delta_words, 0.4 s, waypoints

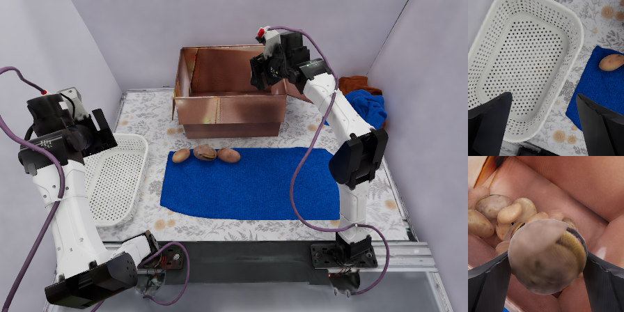R 77 577 663, -53 49 69, 78 -3 62, 67. L -389 549 374, -29 68 68, 92 0 39, 69. Camera 852, -2 86 51, 100 2 0

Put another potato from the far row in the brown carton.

R left 7 up 16 away 19 tipaway 5 tipleft 4 open 18 L right 0 tipaway 0 open 1
